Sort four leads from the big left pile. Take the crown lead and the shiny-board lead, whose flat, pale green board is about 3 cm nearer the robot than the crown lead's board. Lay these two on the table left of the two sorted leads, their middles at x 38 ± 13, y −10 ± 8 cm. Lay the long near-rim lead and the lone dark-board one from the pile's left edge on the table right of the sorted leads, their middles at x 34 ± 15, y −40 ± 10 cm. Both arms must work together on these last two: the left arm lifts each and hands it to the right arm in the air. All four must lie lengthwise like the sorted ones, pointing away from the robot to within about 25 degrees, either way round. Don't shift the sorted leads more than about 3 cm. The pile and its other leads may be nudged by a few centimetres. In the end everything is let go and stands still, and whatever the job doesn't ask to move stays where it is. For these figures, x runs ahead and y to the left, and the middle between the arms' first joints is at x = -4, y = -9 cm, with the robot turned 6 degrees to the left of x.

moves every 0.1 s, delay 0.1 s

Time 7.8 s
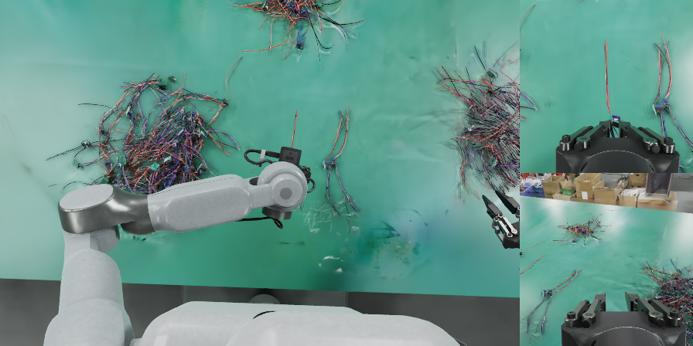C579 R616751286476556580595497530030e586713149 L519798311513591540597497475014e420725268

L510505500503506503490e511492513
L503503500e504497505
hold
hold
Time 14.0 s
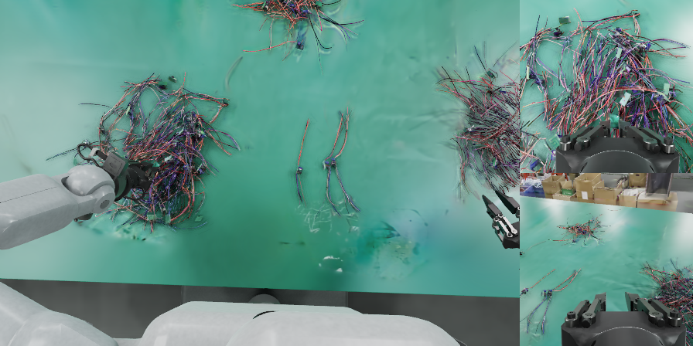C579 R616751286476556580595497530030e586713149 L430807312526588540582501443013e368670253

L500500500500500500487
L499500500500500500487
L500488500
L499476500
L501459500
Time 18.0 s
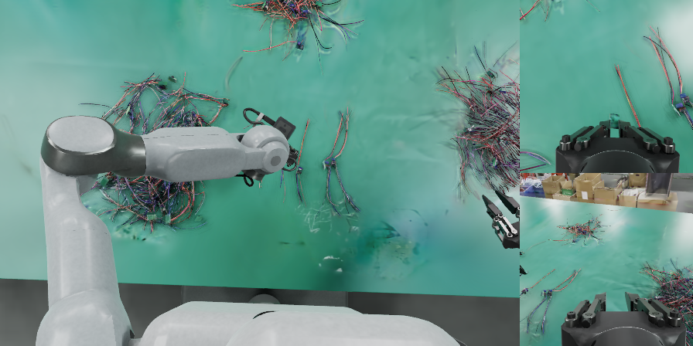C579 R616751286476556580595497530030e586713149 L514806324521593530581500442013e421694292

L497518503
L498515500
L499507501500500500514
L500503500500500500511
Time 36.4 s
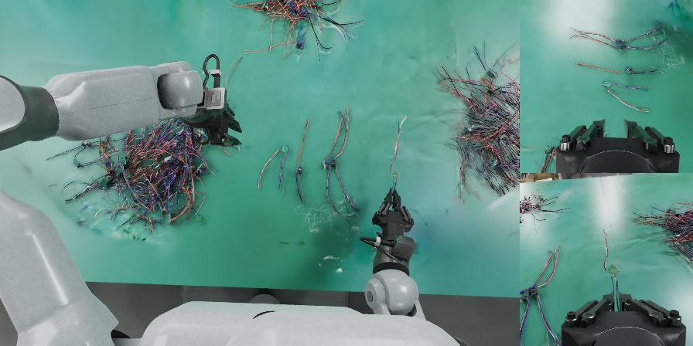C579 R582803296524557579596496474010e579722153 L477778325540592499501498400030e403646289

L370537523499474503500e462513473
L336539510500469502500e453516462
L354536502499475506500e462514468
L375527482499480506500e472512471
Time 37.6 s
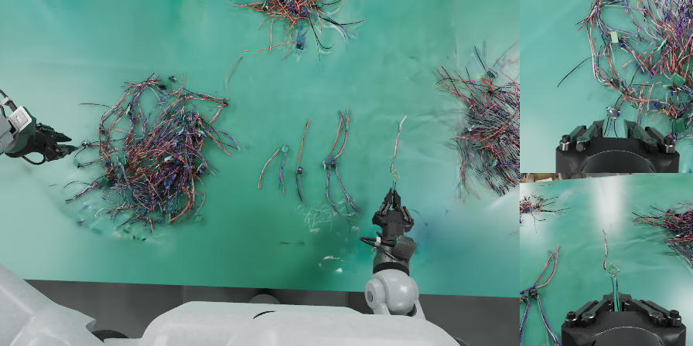C579 R582803296524557579596496474010e579722154 L379800325525595521561501421030e375656266

R500510500 L502509501
R500520500 L503517501
R498527499 L505521503
R497528499e485511506 L504522504
R497523500e484510504 L505520505
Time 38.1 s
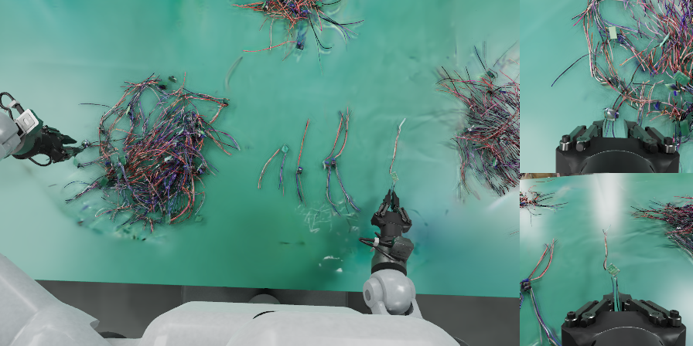C579 R582810296524556579596496473010e578724155 L380807326525595520561501421030e377661269

R499517499 L504519504
R500508500 L503514505
R499503500 L502511504
R499500501500500500522 L501505503500500500470
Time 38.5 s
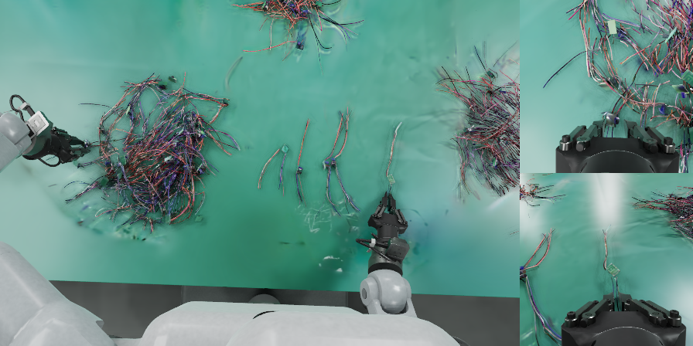C579 R582816296525557579596496473010e574727156 L382814327525595520561501421030e380666272

R498500501500500500522 L501502501500500500470
R499500500500500500519 L500500501501500500480
R499500500500500500506 L500500501501500500483
L500500501500500500483
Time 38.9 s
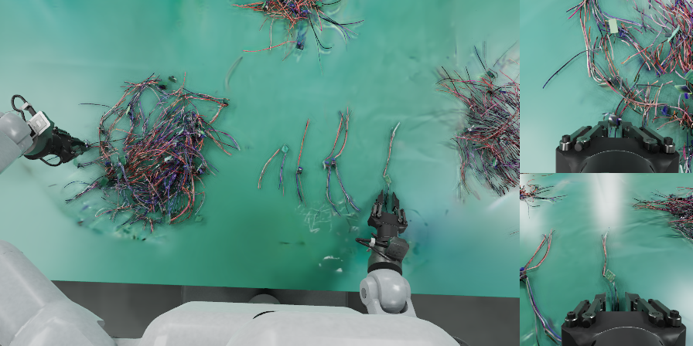C579 R582816296525557579596496473030e574727157 L382815327525595520561501421017e380667272

L500500501500500500483
hold
hold
R500490499 L500490501
R499480498 L500479501
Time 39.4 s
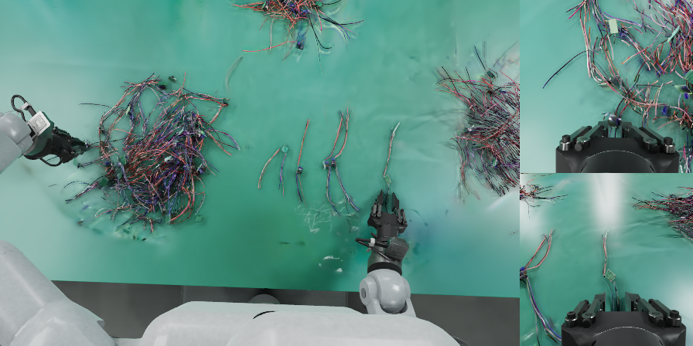C579 R582816296525557579596496473031e574726156 L382814327525595520561501421017e380666272

R500463497 L500464500
R501453496 L501455498
R501451497 L502454499
R501455497 L502458499
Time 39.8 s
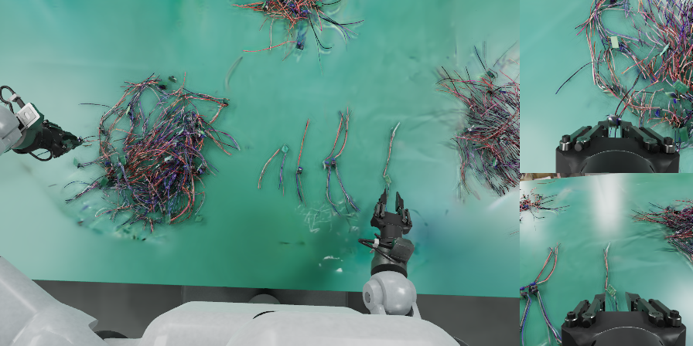C579 R581802295525557578596496473031e575722152 L382800328525595521561501421017e376656267

R501473498 L502476498
R501489500 L502492498
L501501496
L499501497
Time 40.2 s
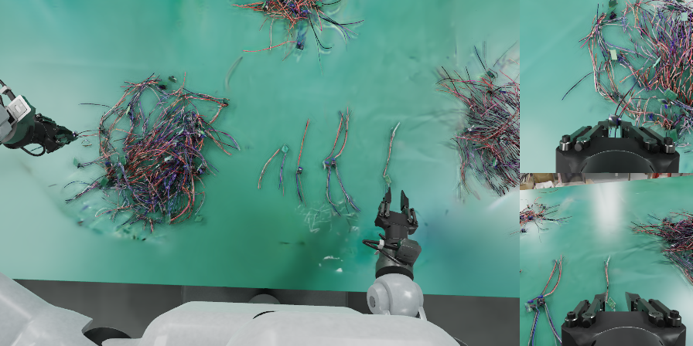C579 R581793294524557579596496473031e576719149 L383792328525594521561501421017e374650263

L498500498
L499500498
hold
hold
hold
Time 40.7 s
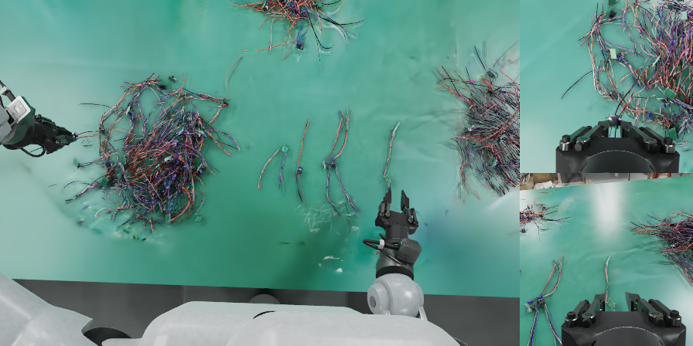C579 R581793294525557579596496473031e576718149 L382792328525595521561501421017e374650264

hold
L512501504500503500490e504500506
L545502514499510501490e515501521
L594504524498519503490e531503540
L643506522498527502490e547507553
L602505509498518500490e533507535
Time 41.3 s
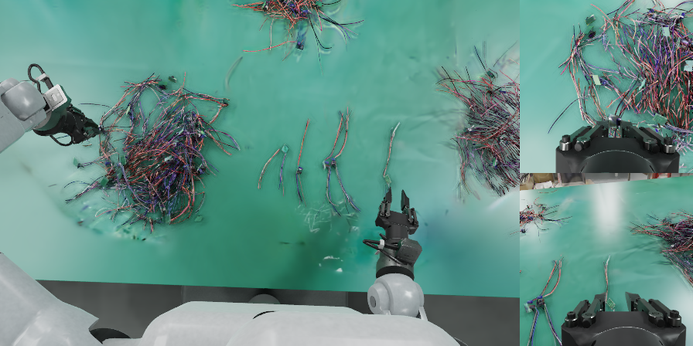C579 R581793294525557579596496473031e576718149 L405793334524596515546502411017e381650272

L616507492498521499490e539511535
L646510475499527501490e555519542
L631502478499523497490e546514533
L618499461499521496490e543517525
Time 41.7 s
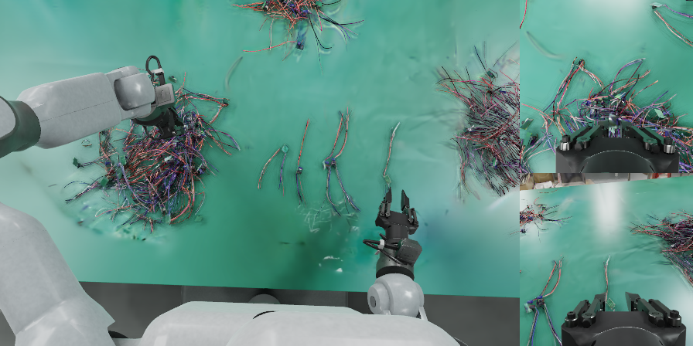C579 R581793294525557579596496473031e576718149 L456795331527596504515500401017e400655289

L619499450501523498490e550522524
L606494454499519494490e542516519
L572494461499513495490e529513511
L547496474501509498490e522511507
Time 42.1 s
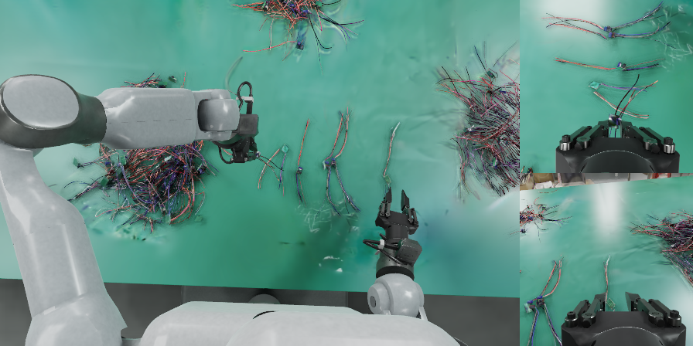C579 R581793294525557579596496473031e576718149 L495794316531595497490500401017e416661297

L540495476500507497490e517508505
L509499494
hold
hold
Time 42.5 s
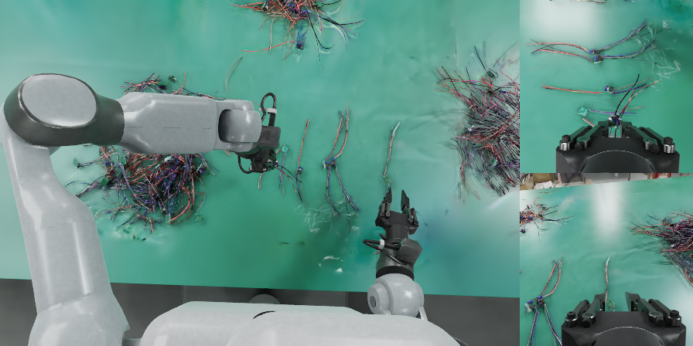C579 R581793294525557579596496473031e576719149 L506793310532595496483501401017e420664298

hold
R497499503500498500500e501501501
R486497511501494500500e501504505
R470493523503488500500e502509510
R454490531505482501500e502514515
R443489534505477502500e502517518
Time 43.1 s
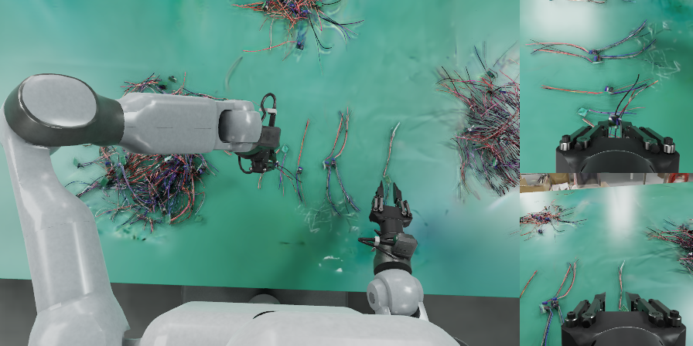C579 R573791300515555582599497485031e576721151 L506793310532594496483501401017e420664298

R436490532504474501500e503519522
R432489529504473500500e504520526
R429491522503471500500e504520528
R431493514501471499500e503520529
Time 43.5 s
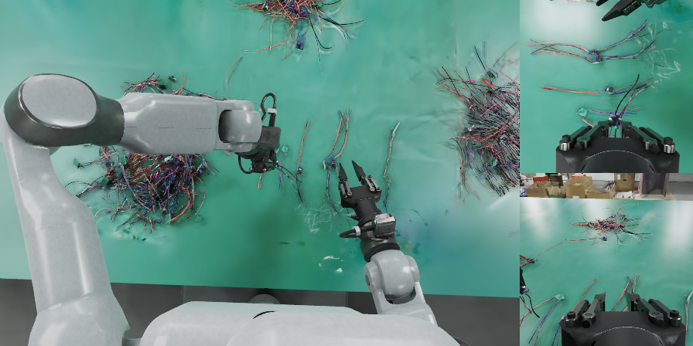C579 R546787312482551584598498522031e577727159 L506793310533594496483501401017e420664298

R437496506500472498500e503518530
R444497500500474498500e504516529
R454501496498476497500e504514528
R464503493497479497500e503512526
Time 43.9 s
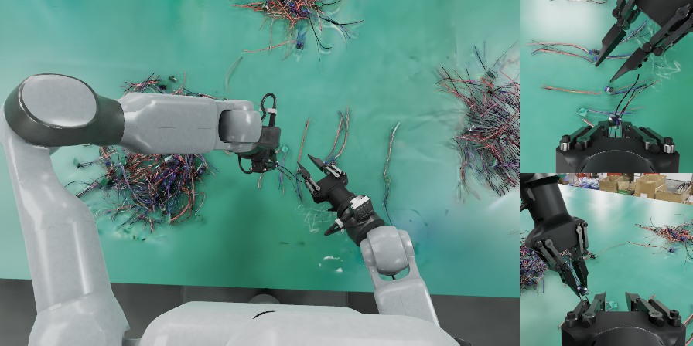C579 R521787313453552571582496558031e579734170 L506793310533594496483501401017e420664298

R473501494498484497500e502510522
R482502494498488498500e502506516
R488502495499492499500e501504510
R496502499500497499500e501502505
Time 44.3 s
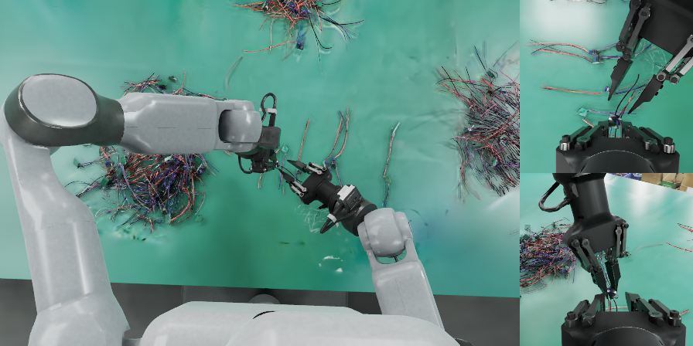C579 R511787310441556558568496574031e579737177 L506793310533594496483501401017e420664298

R498501499
hold
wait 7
L500494501
L500487501
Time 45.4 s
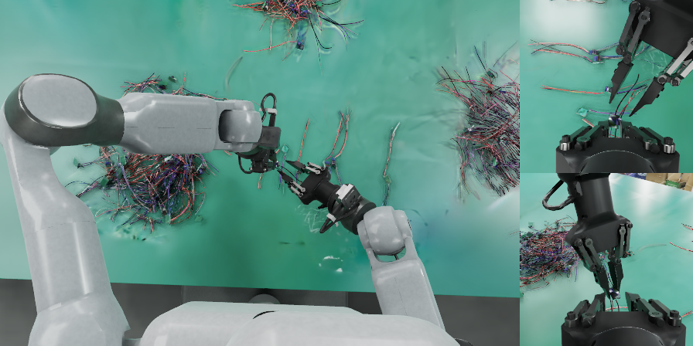C579 R510787309440557557566495575031e580738178 L506793310532595496483501401017e420663298

L500481501
L500480500e504476501
L500484500e507476501
L499489501
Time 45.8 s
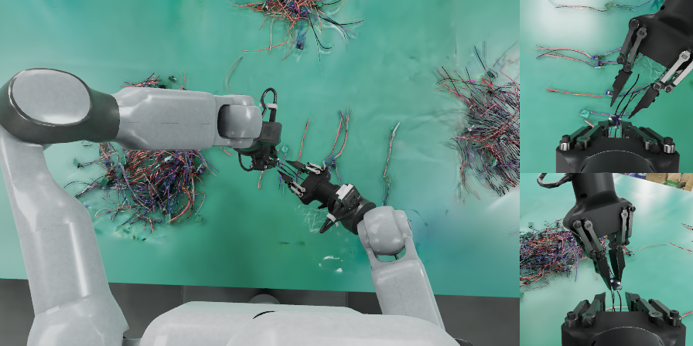C579 R510788309440557557566495575031e580738178 L506786310533594496484501401017e420658298

L497496499
L499498498
L498500499
hold
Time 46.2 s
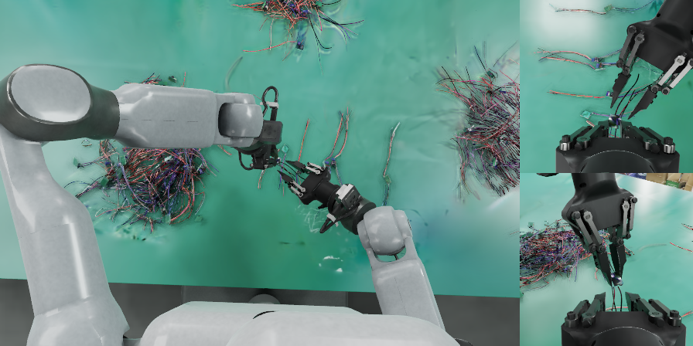C579 R510788309440557557566495575031e580738178 L506785310533594496483501401017e421655299

hold
hold
R499500500500500500469
R500500500500500500469
R500500500499500500479
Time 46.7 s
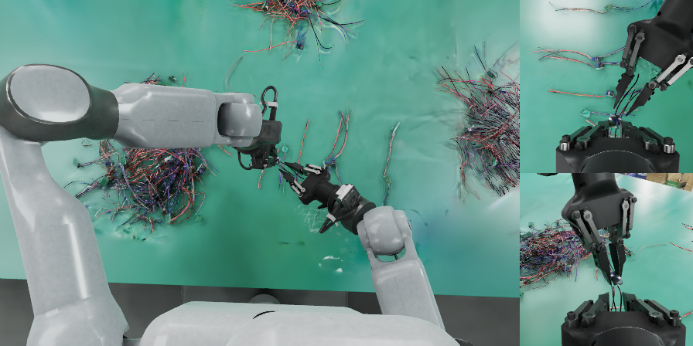C579 R510788309440557557566495575018e580738178 L506785310532594496483501401017e421655298

R500500500499500500485
R500500500500500500485
R500500500500500500485
hold
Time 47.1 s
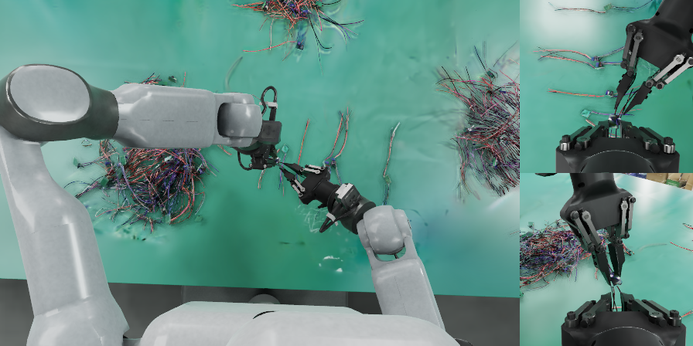C579 R510788310440557556566496575016e580738179 L506785310532594496483501401017e421654298

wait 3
L500499500500500500515
L500499500500500500515
L498488501500500500513
L495477500e500474497
L492464501e497462494
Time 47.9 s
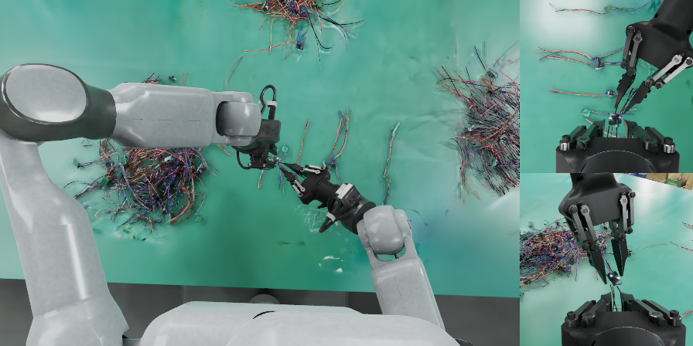C579 R510788309440557556566496575016e580738179 L505782310533594496483501401030e420652298

L490460501
L494475499
L498492499
L500500497
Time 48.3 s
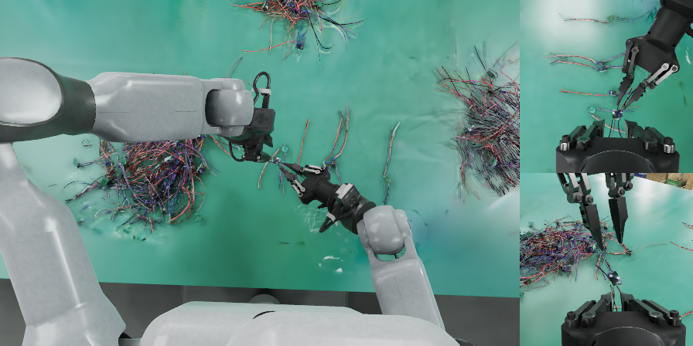C579 R510788309440557556566496575016e580738179 L503770311533594496483502401030e418641295

L499501498
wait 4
R505501502500502501490e499499497
R518503506501508502490e499496490
R539509510501516503490e499492481
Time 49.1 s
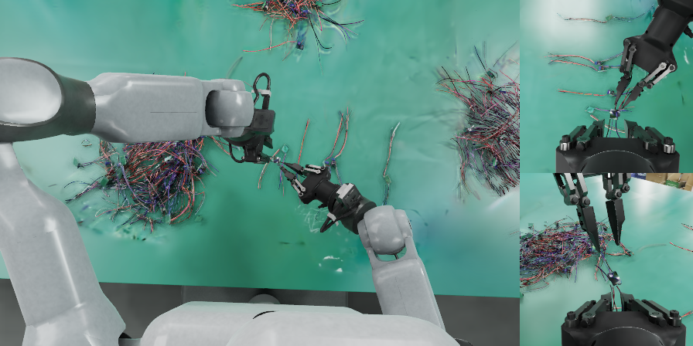C579 R512787310441556558568496573015e580737177 L502770311533594496483501401030e418641295

R560516508499523503490e498487473
R582521505499529503490e498484468
R600524497499534502490e497480464
R615528484497537500490e497477463
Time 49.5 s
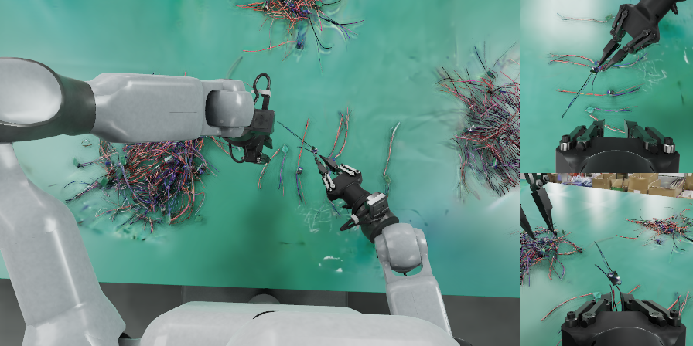C579 R538791315462552576589499546015e579732168 L502770311533594496483501401030e418641295

R620528471496537499490e498476465
R618525461496534498490e498476469
R606521456496530497490e498478473
R584515458496524497490e498482480
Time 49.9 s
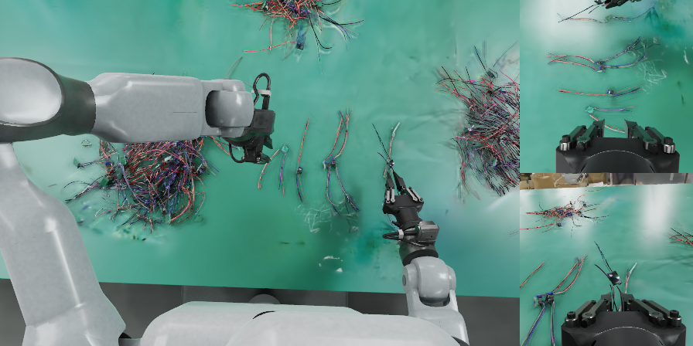C579 R585800305503555584600499498016e579724156 L502770311533594496483501401030e418641295

R551509470497515498490e498488487
R521504485499506499490e499494494
R506502495
R502502498
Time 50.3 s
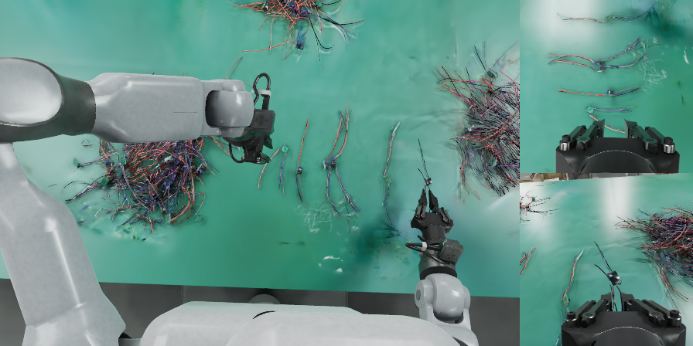C579 R602803295518557580598496481016e579720151 L502770311533594496483501401030e418641295

R502501499
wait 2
R501511499
R500521499
R498528499
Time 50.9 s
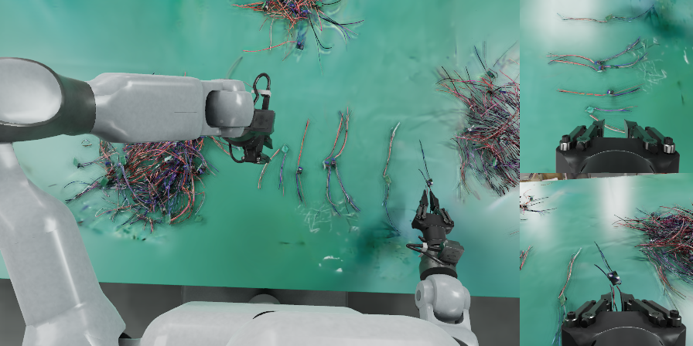C579 R604805295519556580598496480016e579720152 L502770311533594496483501401030e418641295

R498528500
R498523500e506506509
R498517500e508503507
R499509500499500499517
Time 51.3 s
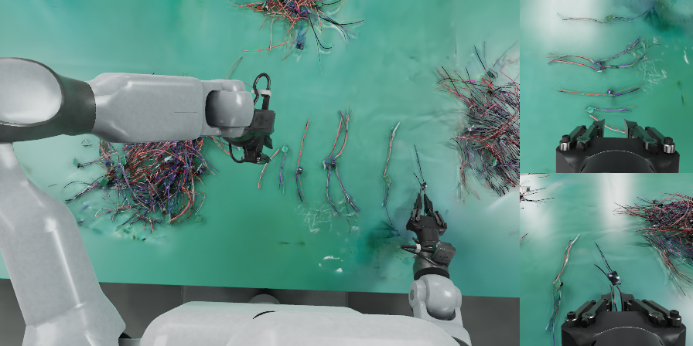C579 R603815295519557580598496480016e579723155 L502770311533594496483501401030e418641295

R500503501499500499517
R498491500500500500515
R498482499500500500505
R500468497
